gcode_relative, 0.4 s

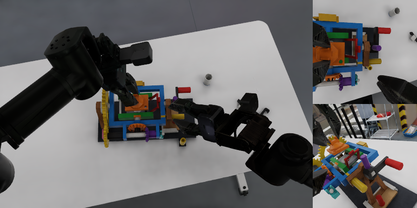R 443 -127 241, 51 62 -59, -63 -19 -75, 44. L 518 -30 227, -17 -34 -93, -98 17 12, 24. Camera 149 -28 1099, 36 -7 -93, -18 -98 0

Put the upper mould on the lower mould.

T1 G91 G1 X0.0 Y0.0 Z0.0 A0.0 B0.0 C0.0 S42.6
T2 G91 G1 X1.7 Y-2.2 Z-12.3 A1.3 B0.7 C0.4 S10.8
